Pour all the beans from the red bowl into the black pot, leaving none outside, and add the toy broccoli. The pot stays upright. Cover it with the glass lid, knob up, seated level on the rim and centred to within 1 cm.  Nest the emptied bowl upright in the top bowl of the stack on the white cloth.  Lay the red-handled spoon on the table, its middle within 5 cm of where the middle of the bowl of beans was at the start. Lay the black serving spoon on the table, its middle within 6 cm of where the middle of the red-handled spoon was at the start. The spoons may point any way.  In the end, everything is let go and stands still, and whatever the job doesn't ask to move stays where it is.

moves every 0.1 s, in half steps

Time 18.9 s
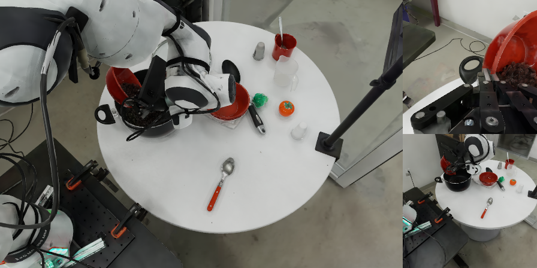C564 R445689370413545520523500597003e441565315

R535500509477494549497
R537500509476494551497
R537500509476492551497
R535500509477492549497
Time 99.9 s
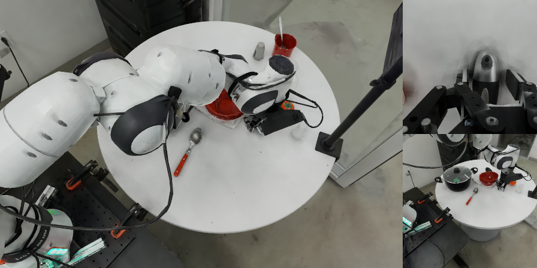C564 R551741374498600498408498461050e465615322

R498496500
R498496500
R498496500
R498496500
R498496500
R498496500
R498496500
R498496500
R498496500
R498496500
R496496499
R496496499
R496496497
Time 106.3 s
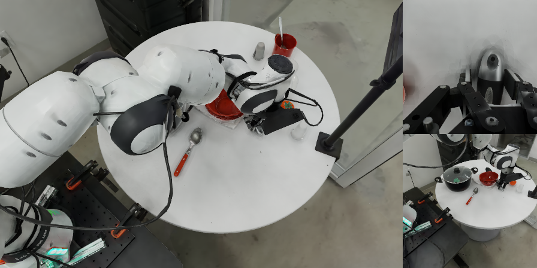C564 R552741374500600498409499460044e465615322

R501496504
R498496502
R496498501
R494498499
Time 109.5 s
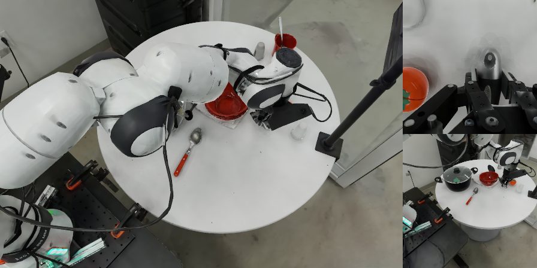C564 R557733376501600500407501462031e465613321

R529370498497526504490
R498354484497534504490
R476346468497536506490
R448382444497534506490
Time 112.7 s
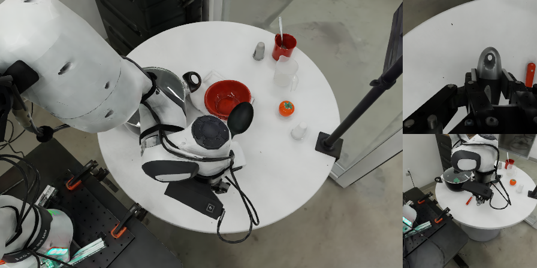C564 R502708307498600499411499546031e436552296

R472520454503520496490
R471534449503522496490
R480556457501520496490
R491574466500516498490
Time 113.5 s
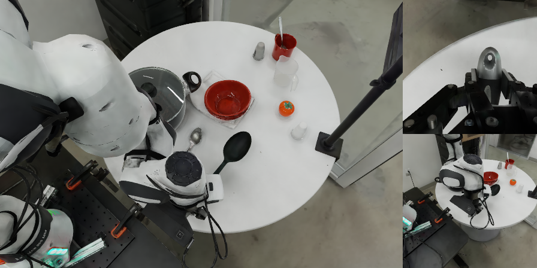C564 R490723296498600499421499561031e446558295

R535574509
R539566512
R538556514
R536552513
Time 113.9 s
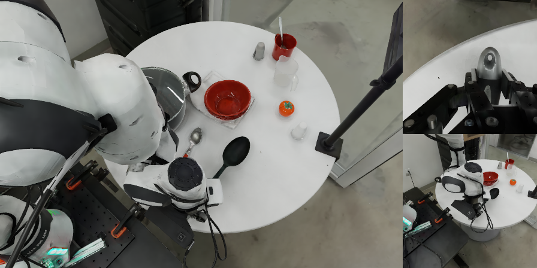C564 R491731296498600498421500561031e454564295

R535548511
R535544511
R533536511
R533534511
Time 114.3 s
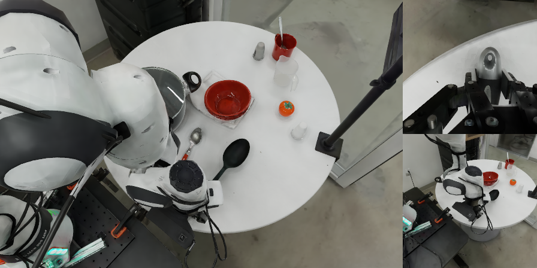C564 R491734296498600498421500561031e457567294

R533534511
R533536511
R531534511
R531530511
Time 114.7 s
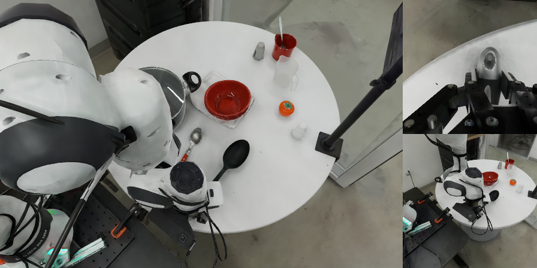C564 R491736296498600498421500561031e458569294

R531526511
R531522511
R531518511
R527516508
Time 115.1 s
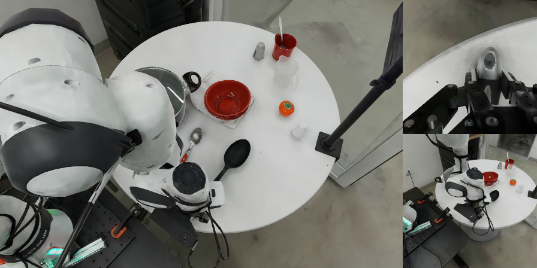C564 R493738297499600499420499560031e460571294

R520512505
R510508503
R502504502
hold
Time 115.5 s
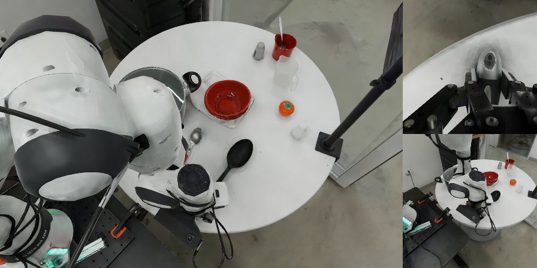C564 R495740297499600500420499560031e462573294

R496496501
R496496499
R496496499
R496496499
R496496499
R496496499
R496496499
R496496497
R496496499
R496496499
R496496499
R498496500
R498496500
R498496500
R500496500
R502496500
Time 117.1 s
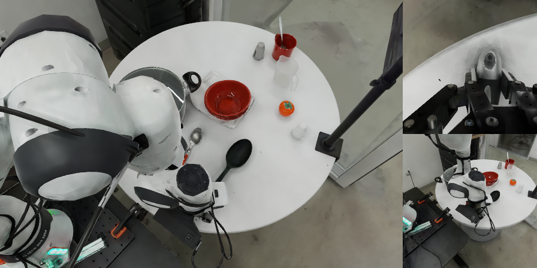C564 R495740297499600500420499560031e461573294

R502496500
R502498500500500500519
R502498500500500500519
R502500500500500500519
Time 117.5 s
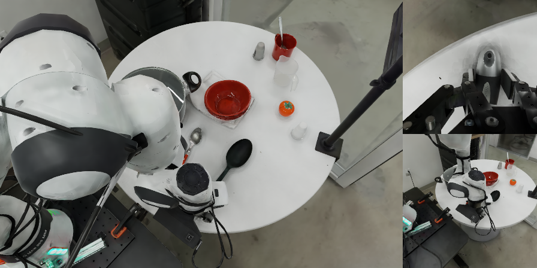C564 R495739297499600500420499560042e461573294

R500500498500500500512
hold
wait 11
R500476500
R500452500
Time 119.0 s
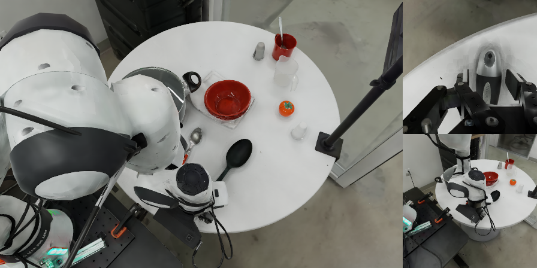C564 R495738297499600500420500560050e460571294

R500410502500500500508
R497376506500500502508
R492352511502500502524
R488342516504500503518
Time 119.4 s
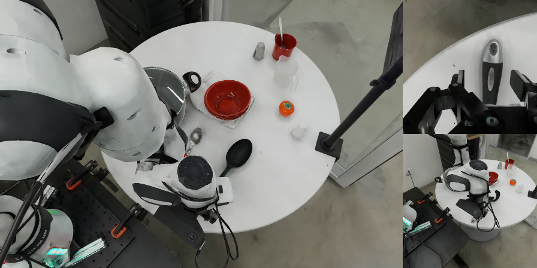C564 R498725296501600498420502560065e450561295

R480358515504500503528
R476378513503500505519
R475420508503502505510
R479454507
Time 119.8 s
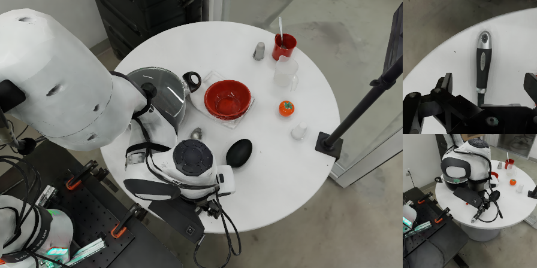C564 R497708297500600499420501559088e435550292

R483480506
R490494503
R493498503
R497496504
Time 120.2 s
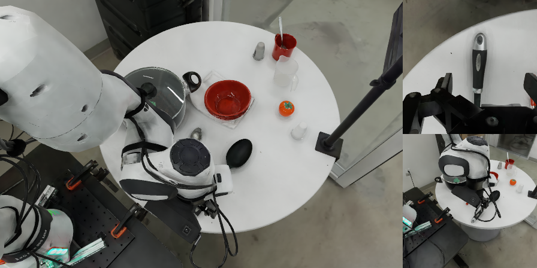C564 R495707297499600500420500560088e432549291

R501496504
R501496504
R504496503
R504496501
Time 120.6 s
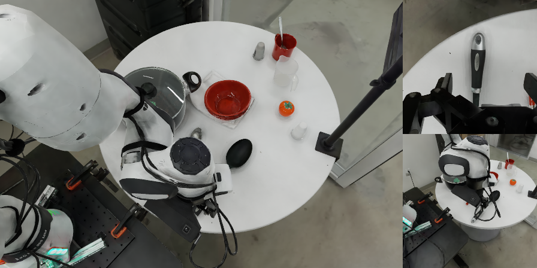C564 R495707297499600500420499560088e432548291

hold
hold
hold
hold
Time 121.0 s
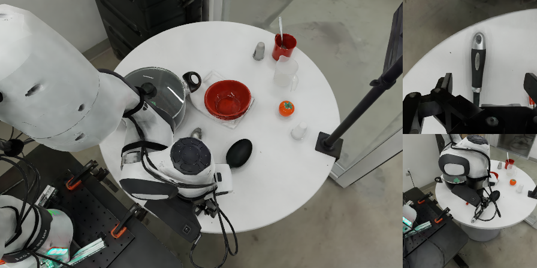C564 R495706297499600500420499560088e432548291

hold
hold
hold
hold
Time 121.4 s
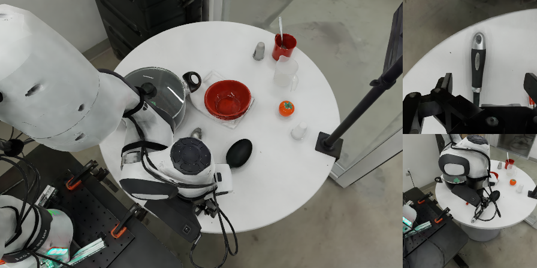C564 R495706297499600500420499560088e432548291

hold
hold
hold
hold
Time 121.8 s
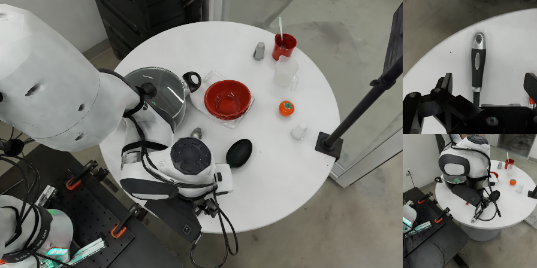C564 R495706297499600500420499560088e432548291

hold
hold
hold
hold
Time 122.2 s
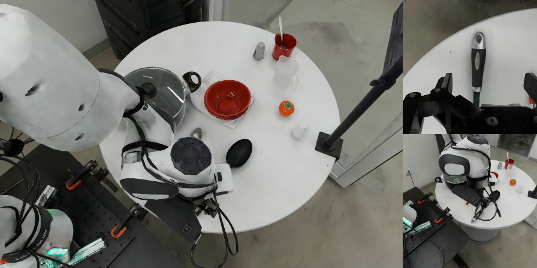C564 R495706297499600500420499560088e432548291

done
